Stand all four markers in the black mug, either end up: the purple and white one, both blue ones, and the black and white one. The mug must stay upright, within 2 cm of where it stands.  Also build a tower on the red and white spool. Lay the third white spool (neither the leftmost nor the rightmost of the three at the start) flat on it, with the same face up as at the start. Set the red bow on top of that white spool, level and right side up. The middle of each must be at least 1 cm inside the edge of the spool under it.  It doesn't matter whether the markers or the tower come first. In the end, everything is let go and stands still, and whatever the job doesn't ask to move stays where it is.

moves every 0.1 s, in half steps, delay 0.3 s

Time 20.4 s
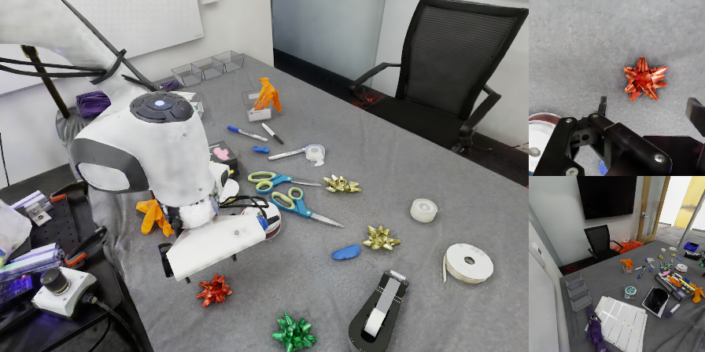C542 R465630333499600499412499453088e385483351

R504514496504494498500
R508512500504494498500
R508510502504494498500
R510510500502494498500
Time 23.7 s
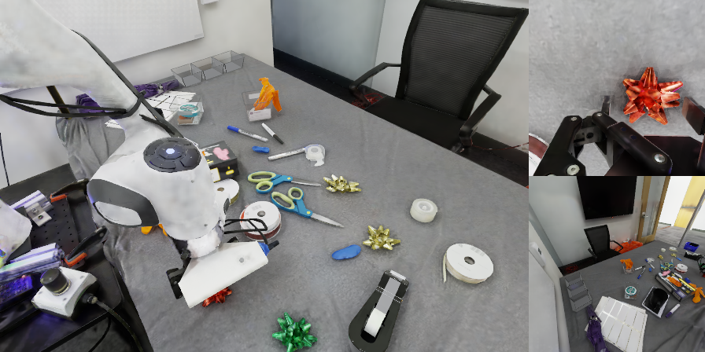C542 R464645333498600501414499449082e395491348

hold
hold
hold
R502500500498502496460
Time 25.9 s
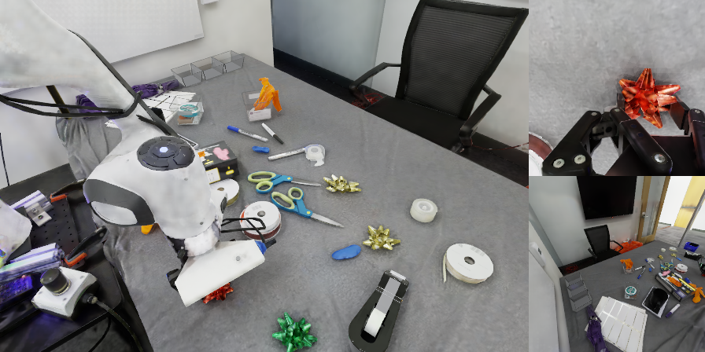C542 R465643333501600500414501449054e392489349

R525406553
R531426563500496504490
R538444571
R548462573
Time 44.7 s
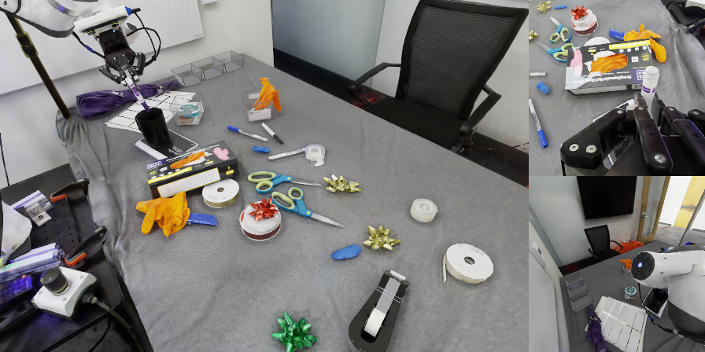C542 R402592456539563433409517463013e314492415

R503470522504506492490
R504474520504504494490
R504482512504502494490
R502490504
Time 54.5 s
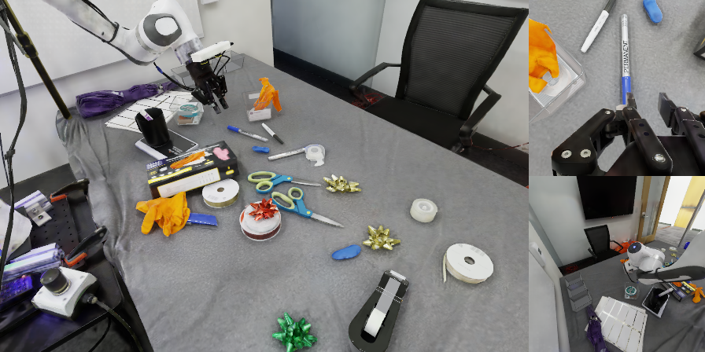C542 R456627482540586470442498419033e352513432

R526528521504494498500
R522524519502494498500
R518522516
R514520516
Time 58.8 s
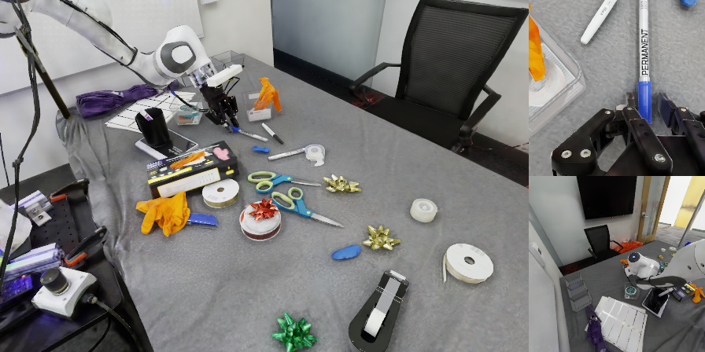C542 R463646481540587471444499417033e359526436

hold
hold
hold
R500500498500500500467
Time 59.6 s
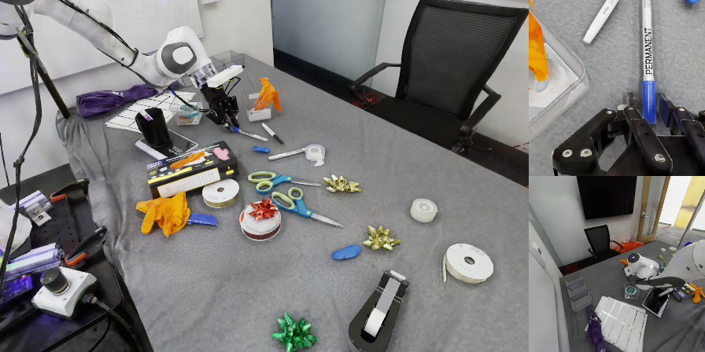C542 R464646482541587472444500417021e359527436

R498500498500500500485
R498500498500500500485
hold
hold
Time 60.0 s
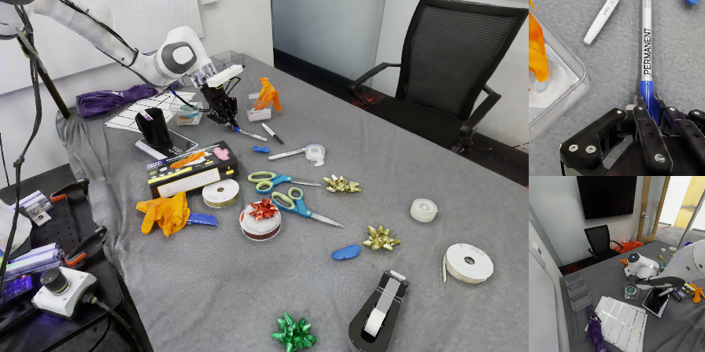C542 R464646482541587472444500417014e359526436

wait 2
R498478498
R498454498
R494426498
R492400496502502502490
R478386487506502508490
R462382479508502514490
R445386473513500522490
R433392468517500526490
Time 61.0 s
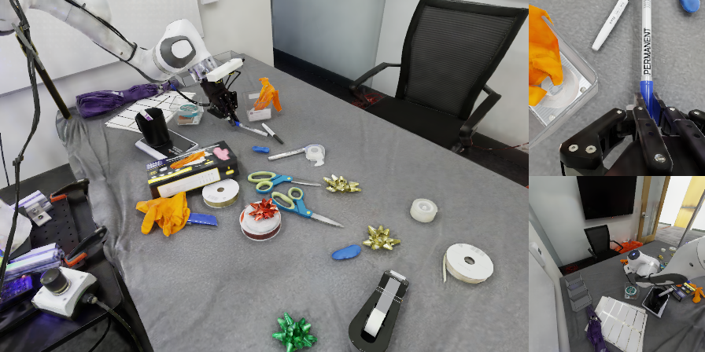C542 R465638484542587475443504418014e358521434

R423400466521500530490
R415406468523500533490
R411410472525498535490
R411410474527498535490
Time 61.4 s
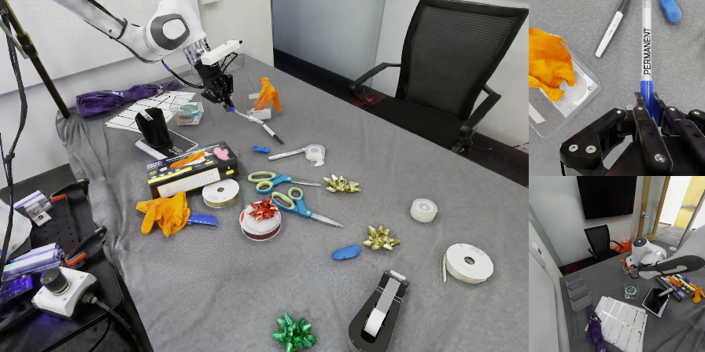C542 R460623482535592482440507420014e357507428

R413412474529498535490e486396402
R415410474529496535490e488404398
R413410472529496533490
R413410472527496533490
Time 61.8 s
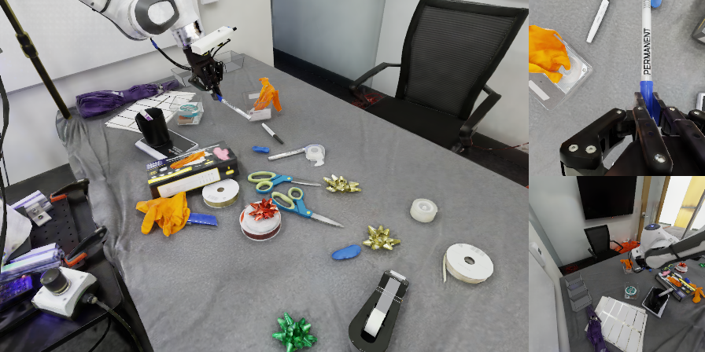C542 R452611481523597494437510423014e356493417

R413412472527496533490
R411414472529496533490
R411416472531494535490
R409418472533494535490
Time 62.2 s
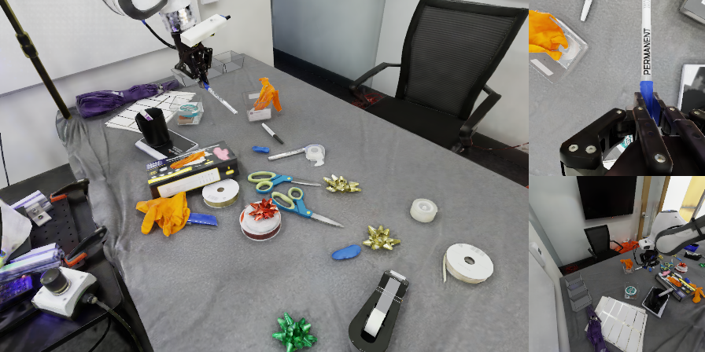C542 R443600479511599508434513426014e355483405

R405420474535494537490
R401422474539494537490
R397428474541494537490
R393434474543494539490
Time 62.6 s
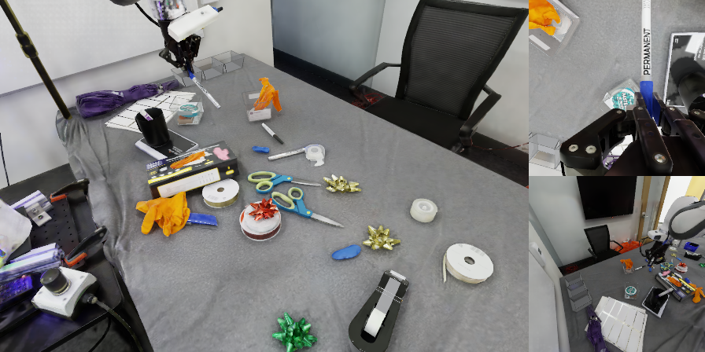C542 R434589477497597524431515430014e354475391

R391446473543494539490
R391456473545496539490
R391472473545496537490
R395484474545496535490
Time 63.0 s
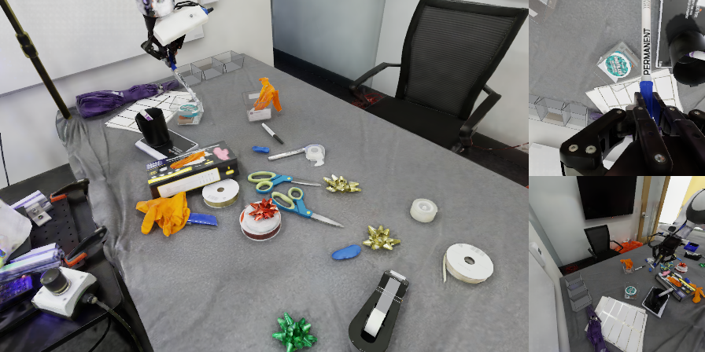C542 R423580474482589542426516435014e354470378

R418490478535494525490
R428492480533492523490
R434490486532492521490
R436490489532494521490e511500460
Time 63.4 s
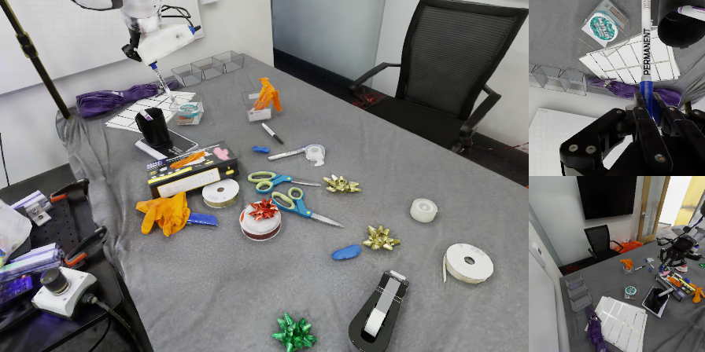C542 R411579471470575559421515440014e353469368

R446490491526494517490e511500464
R450488493524494515490
R452484499524492513490
R454484499522492511490
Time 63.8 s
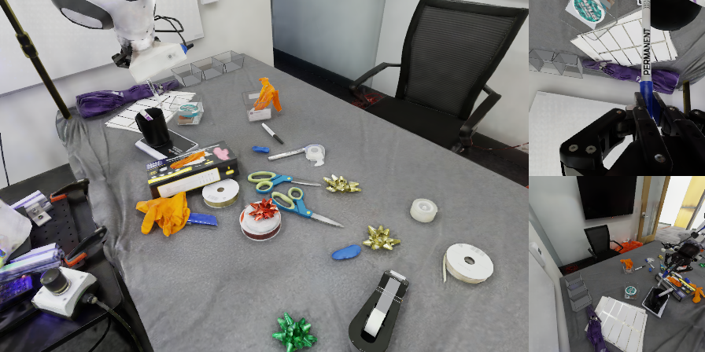C542 R404580469464565567419514443014e353468365

R458486499522492511490
R460488499522492511490
R460488499522494511490
R466488499518494506490
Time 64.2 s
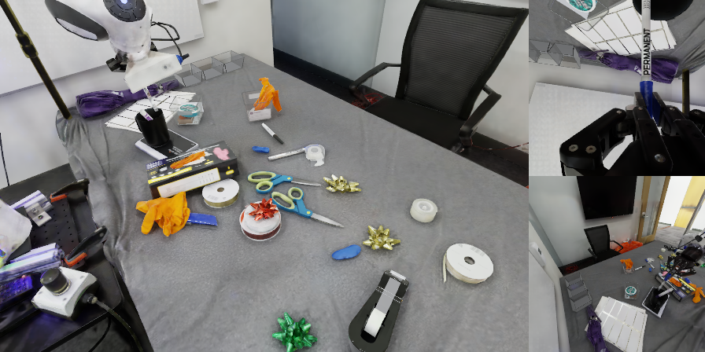C542 R400580468461559571418513444014e354468363

R472488501516494504490
R476484503514492502490
R480482506512492502490
R482482506512492502490
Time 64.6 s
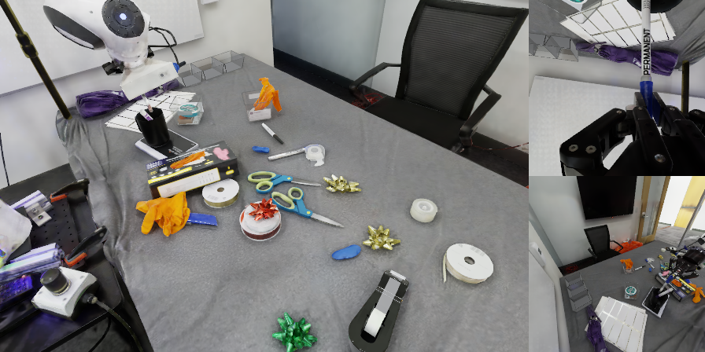C542 R398581468459555573417512445014e354469363

R482482506512492500490
R486486504510494500490
R490490502506496500490
R494494500
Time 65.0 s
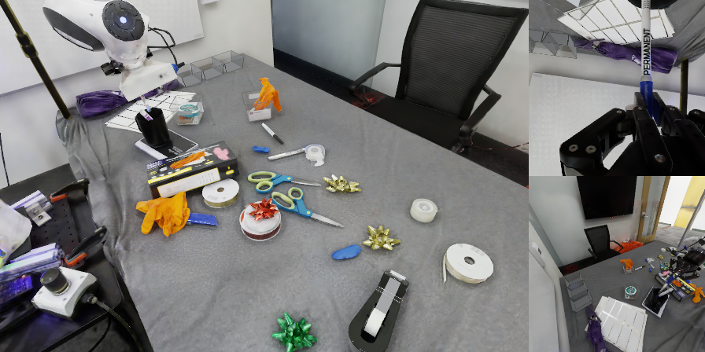C542 R396580468457552574418513444014e354469362

hold
hold
hold
hold
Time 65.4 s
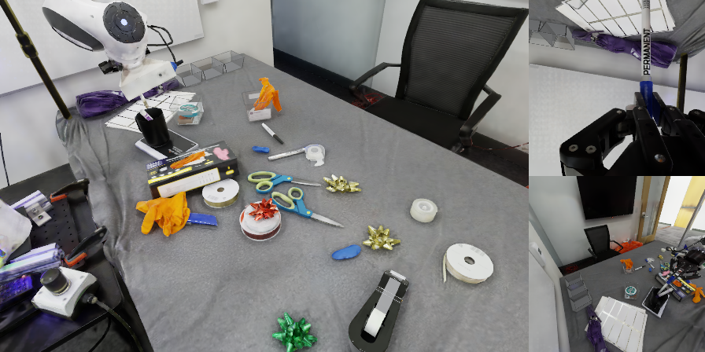C542 R395579468456550575419515443014e355469362

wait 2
R502516502
R502530502
R502544504
R504556504
R506564504
R508568506
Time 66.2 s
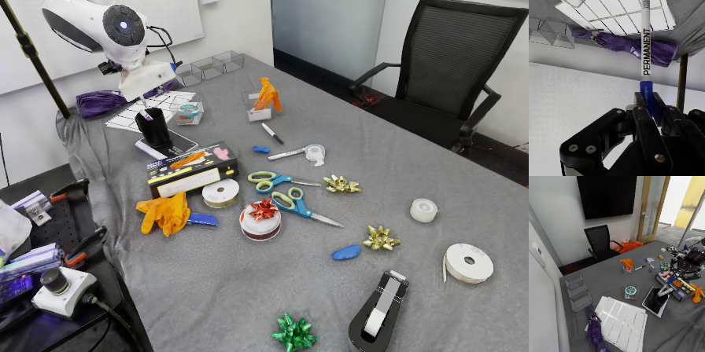C542 R395580468456549576419515443014e355469363

R510570506
R512570508
R514554508
R516550508
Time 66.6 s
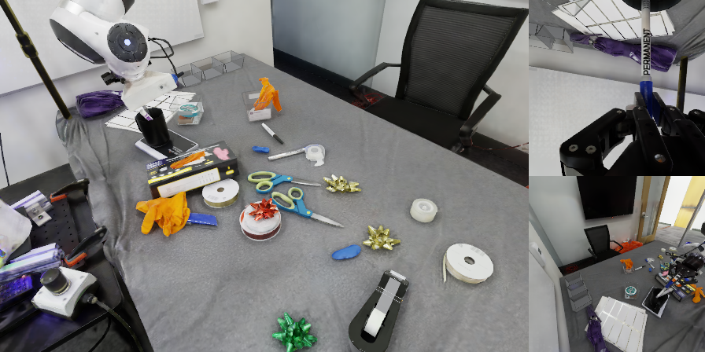C542 R394587468456548576419515443014e355470372

R514544508
R514542508
R512536506
R510534504
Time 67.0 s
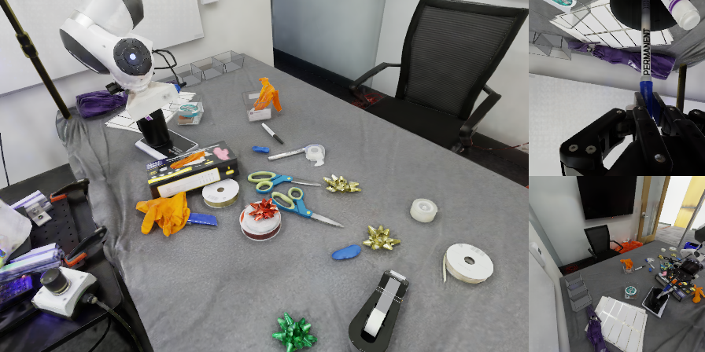C542 R394594469456549575419515443014e355471381

R510532504
R508530504
R508532504
R508532504e499520552
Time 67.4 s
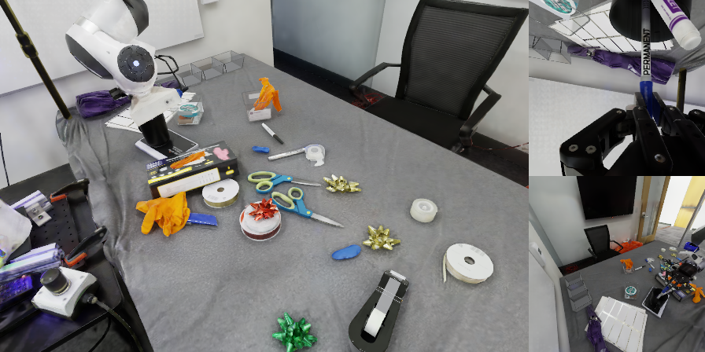C542 R394597469456549575419515443014e355473386

R508528504
R508524504
R508518504
R508514504
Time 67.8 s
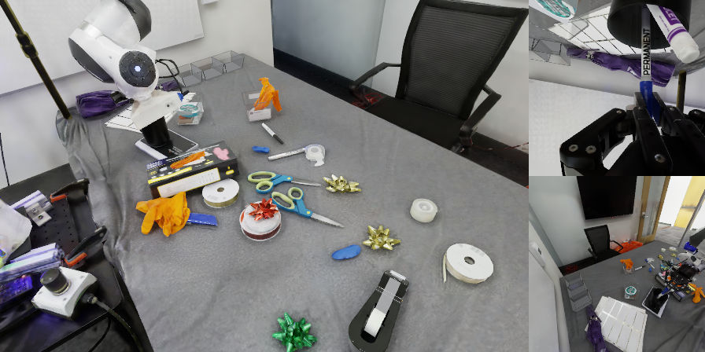C542 R394600469456549575419515443014e355474389

R508512504
R508510504
R506510502
R504510502
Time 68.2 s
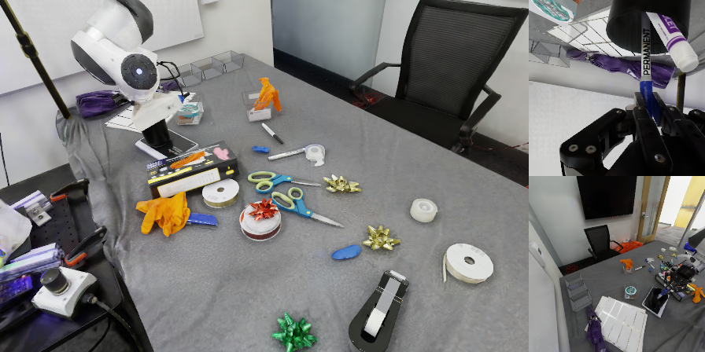C542 R395601469456549575419515443014e355475391

R502506500
R500506500
R500506498
R500506498
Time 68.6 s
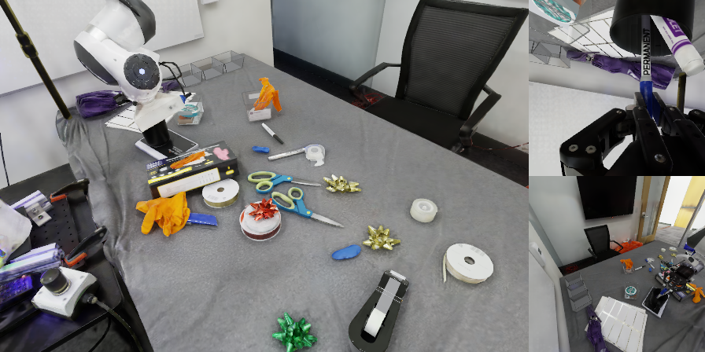C542 R395601469456549575420515443014e355475392

R500506498
R500506498
R500506498
R500506498
R500506498
R500506498
R500506498498500500514
R500506498498500500511
R500506498498500500511
hold
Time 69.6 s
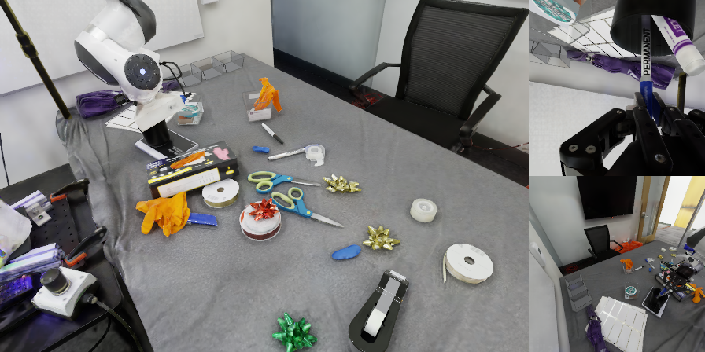C542 R395601469456549575420515443014e355476393

R500490506
R502482508
R502482506
R500484504
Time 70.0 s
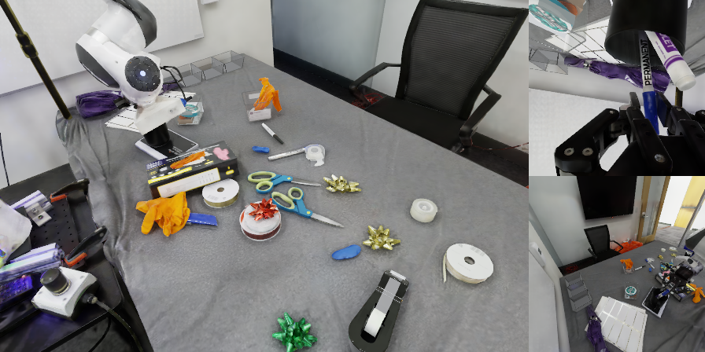C542 R395604468456552573420514442026e355476395

R498486502
R498488502
R498490500
R506476482
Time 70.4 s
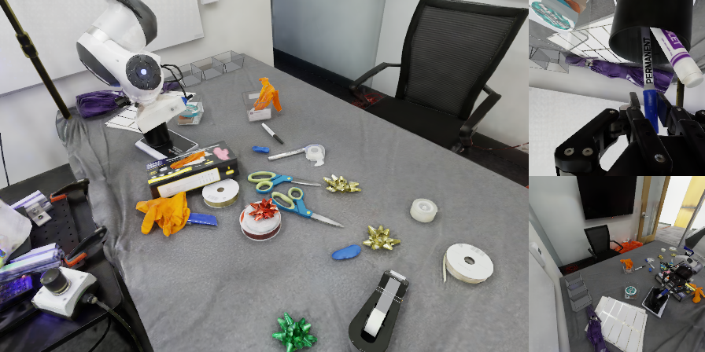C542 R396603469456551574420515442026e355476394

R515464466
R521450450500502502510
R525442441500502502510
R515454452498500502508
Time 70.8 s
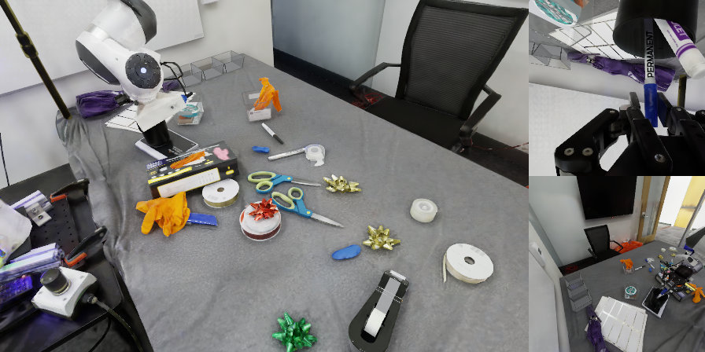C542 R397601469456550575420516442026e355475391

R503470468
R494490482
R490504488
R490512488494498500500
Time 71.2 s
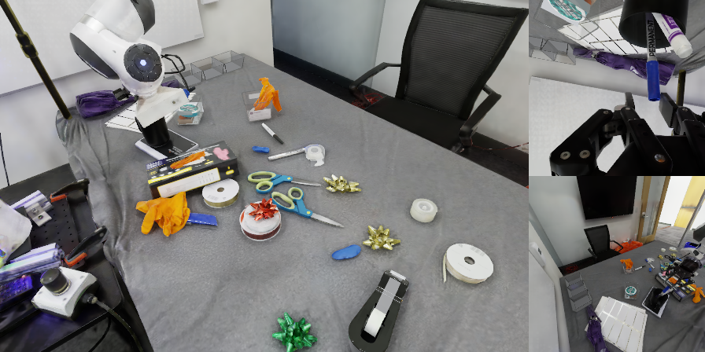C542 R401593463457549576419516444036e356472383

R492514488494498500500
R494510492
R496504496
hold
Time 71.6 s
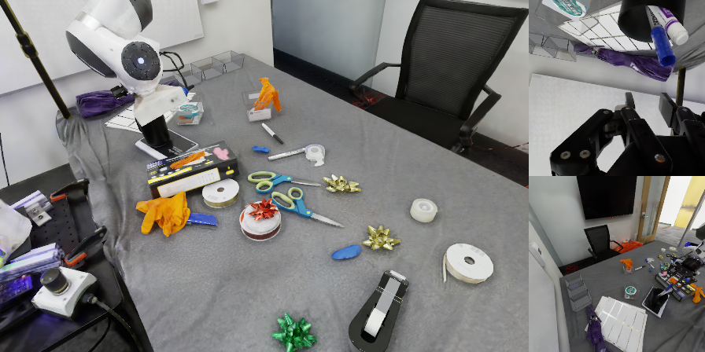C542 R400593462457549576419516443035e356471380

hold
hold
R502496500e500500498
R508494500498502500500e500498494
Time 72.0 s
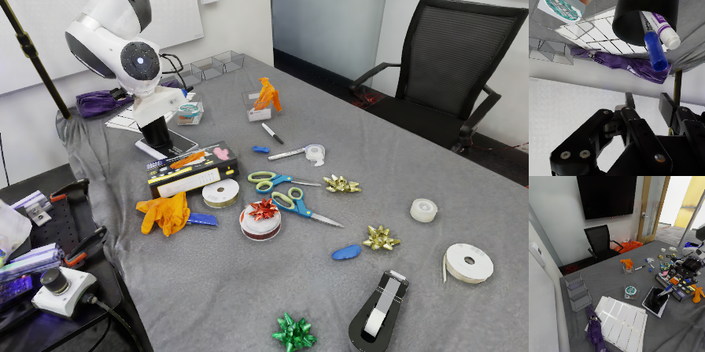C542 R400594462456550575419515443035e356471380

R512488500496502502500e498498492
R520482502494504502500e498496486
R530474507492506502500e498496482
R540466509490508502500e499494478
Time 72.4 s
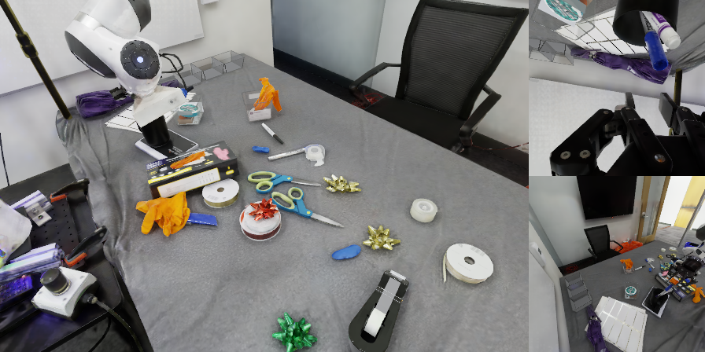C542 R400593461456551574419514443035e356471379

R546458511490510504500e499494474
R554454511488512506500e501494470
R560450509486516508500e503496466
R568448508484518508500e507496464
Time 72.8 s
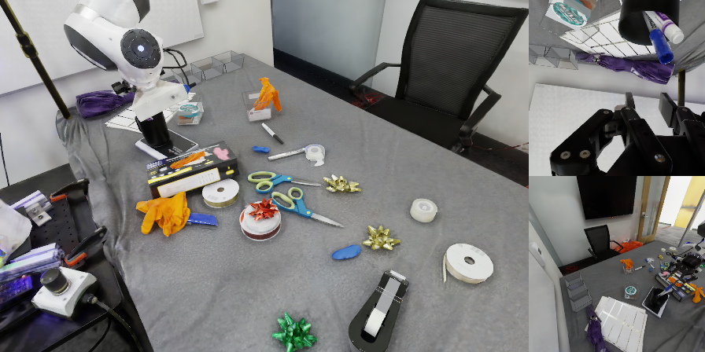C542 R405590461458554573417510446035e356470376

R574444506484522510500e511498460
R580444504484526510500e517500456
R584450502482528512500e525502453
R588454502482532516500e533506451
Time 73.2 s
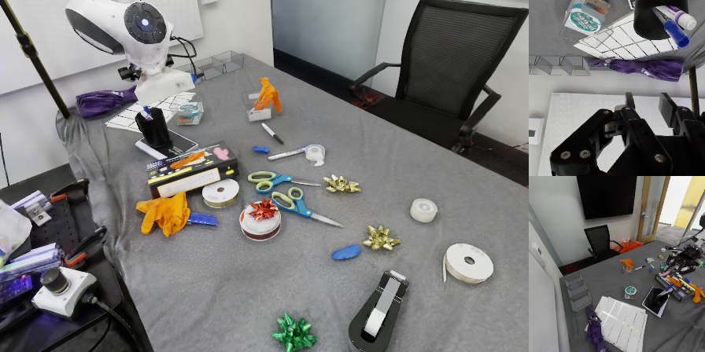C542 R414583462463558572412502453035e357470370

R592458502482536520500e541510453
R598464498482538520500e547512457
R602474494481540522500e551516463
R608484492481544524500e557520467
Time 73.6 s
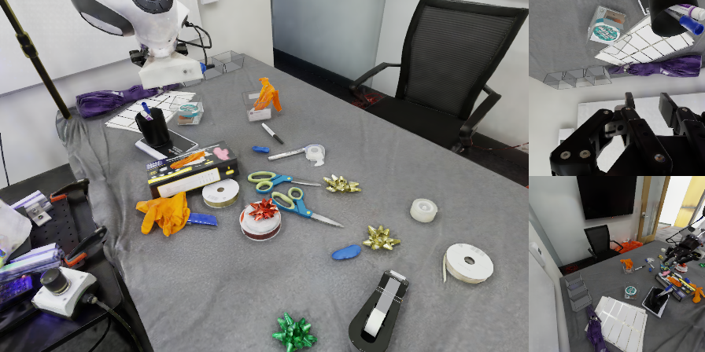C542 R427577461471564571405492469035e360470364

R610498493481546524500e563526475
R612512491479548526500e568530482
R614528491479550526500e572534490
R614542489477552525500e574538500
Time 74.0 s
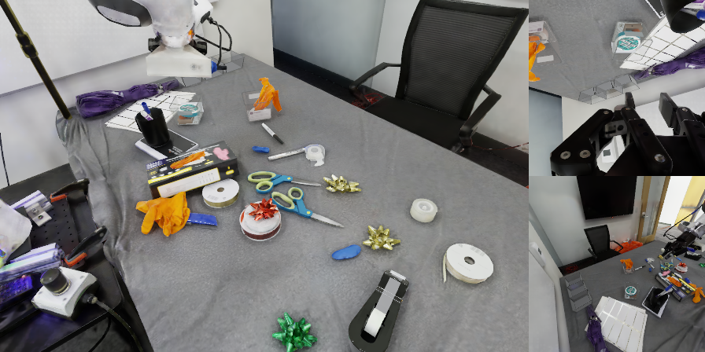C542 R443576458479569569403478493035e368473359

R614554489477552523500e576542510
R612566487475552521500e574544520
R610574487476554519500e571548530
R608582484474554517500e567548538
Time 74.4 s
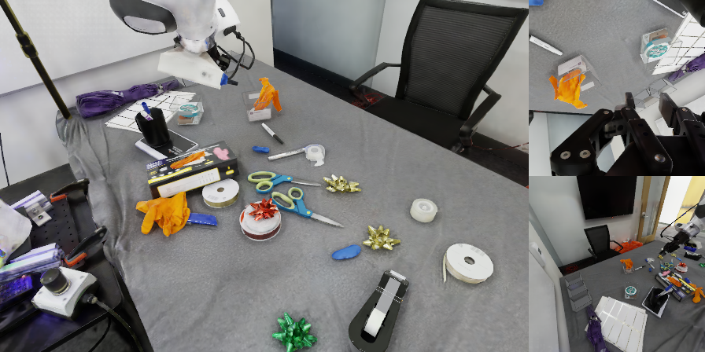C542 R459585454488576564409466523035e379478358

R604584482474552513500e563550545
R602584480472550509500e557550553
R600580480472550505500e549550559
R598576480474548499500e543548563
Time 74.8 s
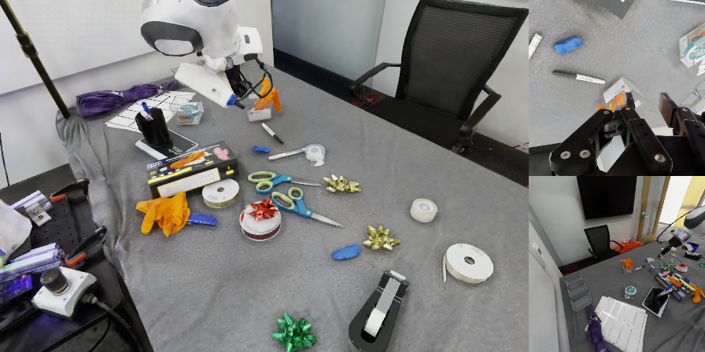C542 R473601449495584554423463552035e389485362

R594568482474544495500e535546565
R590558484476542491500e528544567
R586548486476538489500e522542567
R584536488478534485500e517540564
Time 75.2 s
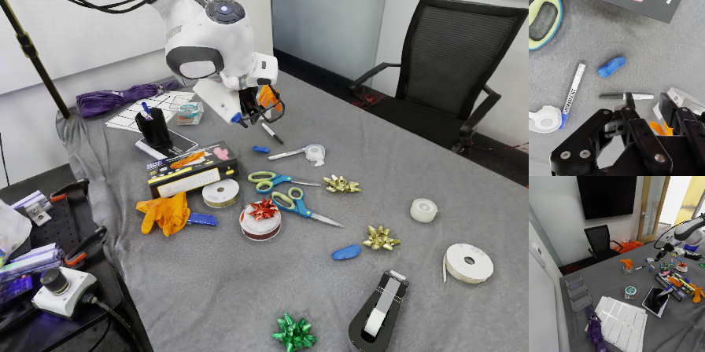C542 R484618445504592539440471575035e397493371

R580526492480532484500e511538562
R578516494484528482500e507534558
R574506498486524482500e503530554
R568498500488520482500e501528548
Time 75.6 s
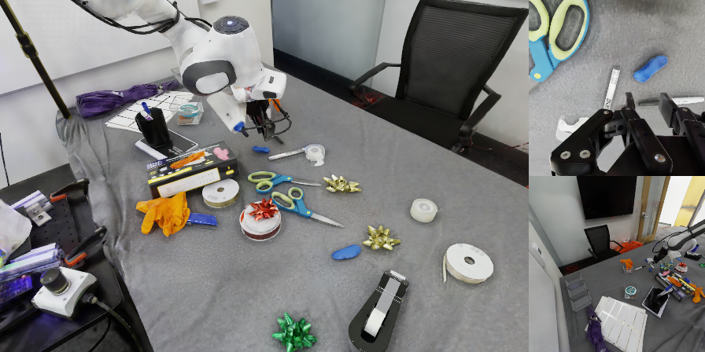C542 R494629441515596525454485587035e400500381

R564492503490518482500e499524542
R556486505492516484500e497518534
R550482505496512486500e497514528
R544478505498510488500e496510520
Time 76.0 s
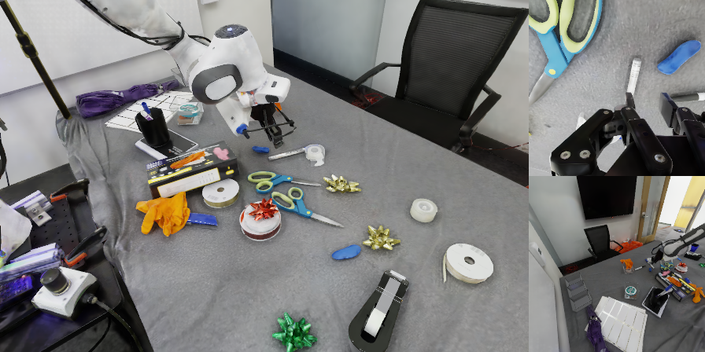C542 R500634441525596515462495592035e401505389

R538476503498506490500e498504512
R530474503500504494500e498500504
R526472503502504494500
R524472501
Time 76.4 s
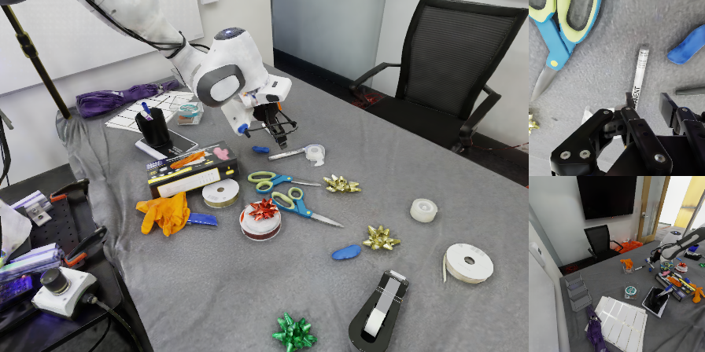C542 R504635441530595511466500594035e401507393

R522472501
R520474500
R516476500
R508482500
